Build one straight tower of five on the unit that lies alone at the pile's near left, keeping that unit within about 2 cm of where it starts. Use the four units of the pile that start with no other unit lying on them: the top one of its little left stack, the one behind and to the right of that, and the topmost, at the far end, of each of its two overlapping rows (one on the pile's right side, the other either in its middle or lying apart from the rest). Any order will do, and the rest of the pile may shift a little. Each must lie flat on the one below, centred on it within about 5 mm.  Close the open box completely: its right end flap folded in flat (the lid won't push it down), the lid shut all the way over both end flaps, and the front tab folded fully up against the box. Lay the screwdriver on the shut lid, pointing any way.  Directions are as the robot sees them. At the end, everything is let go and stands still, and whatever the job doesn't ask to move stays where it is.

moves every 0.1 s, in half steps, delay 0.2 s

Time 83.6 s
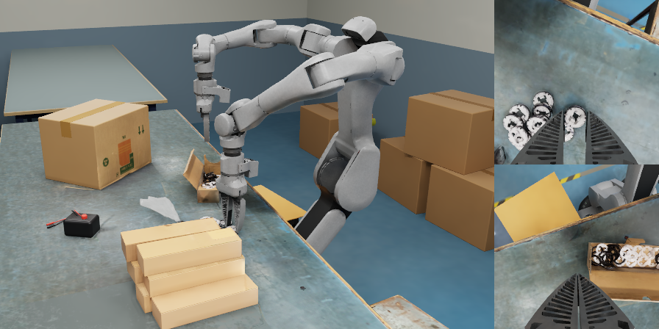C520 R460669794499600500504500400000e521582842 L490700665500600500569500428042e547560632

L488472508502514501500
L475462516504528501500
L461476524506546502500
L450494531506558502500
L455508537506560502500
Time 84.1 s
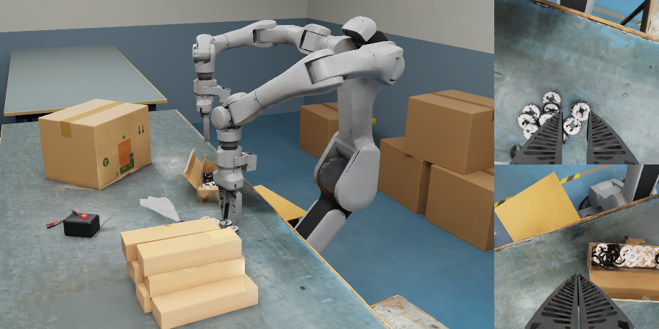C520 R460669794499600500504500400000e521582842 L486694667499600502559502419045e546559634

L460510539508558501500
L477518528504540500500
L493528519503522499500
L500522513501510498500
L504510506
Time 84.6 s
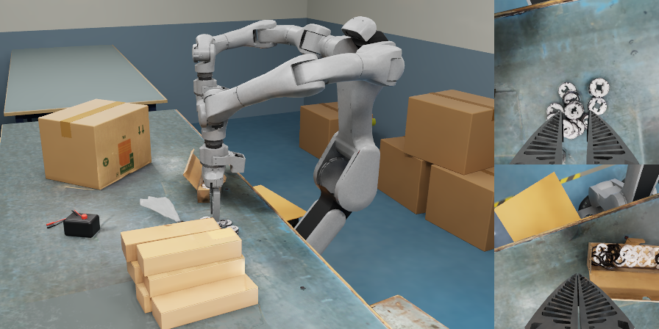C520 R460669794499600500504500400000e521582842 L475695673498600508519508402045e538563645

L505504504
L506504502
L506504502
L504502501
hold
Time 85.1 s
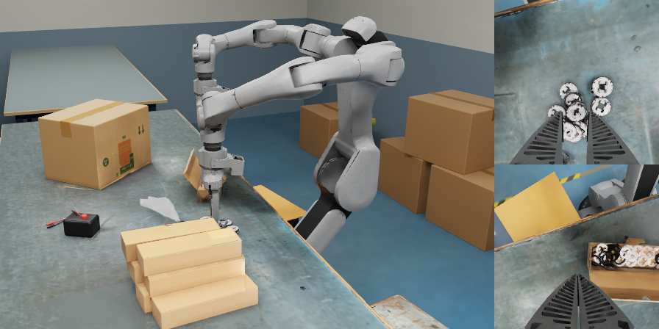C520 R460669794499600500504500400000e521582842 L474697674499600508517508402045e537565647

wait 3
L498508499
L498516499
L497516501
L499512502
L499508502
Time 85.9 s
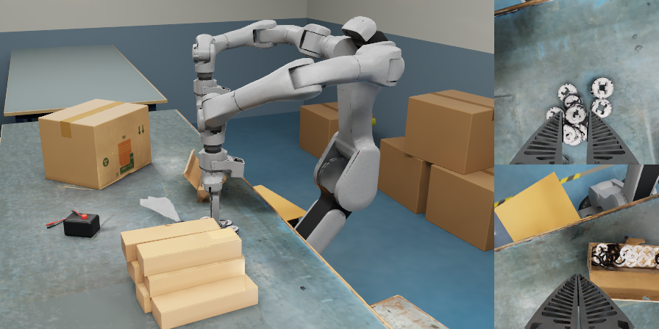C520 R460669794499600500504500400000e521582842 L475699674499600507516507402045e536567648

L497506501
L497504501502500501495
L498502499502500501495
L498500499500500500495
L499500497500500500495
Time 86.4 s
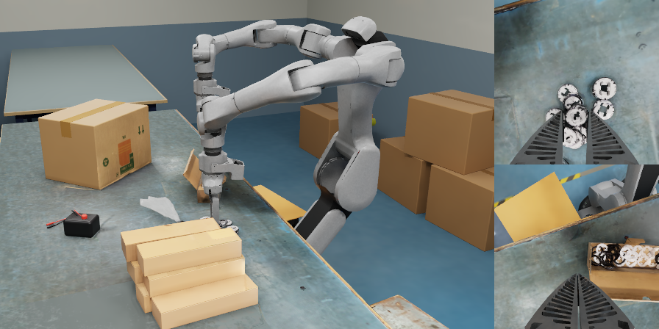C520 R460669794499600500504500400000e521582842 L475700675499600508516508402041e536568648

L500500500500500500495
L500500500500500500495
L498500499500500500495
L498500499500498500495
L500492500500500500508
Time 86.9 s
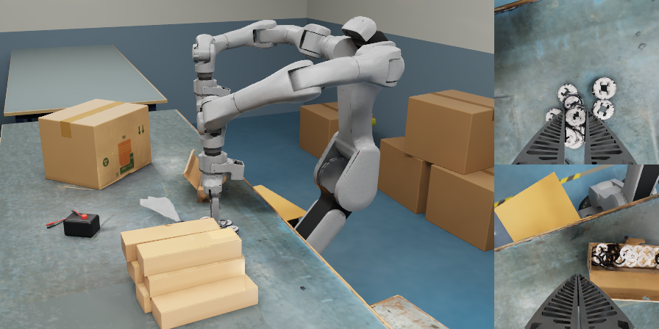C520 R460669794499600500504500400000e521582842 L474700674499600508516508402034e536568648

L500486500
L507478492499490504500
L516474487495482507500
L517476476493476508500
L519480477491474507500
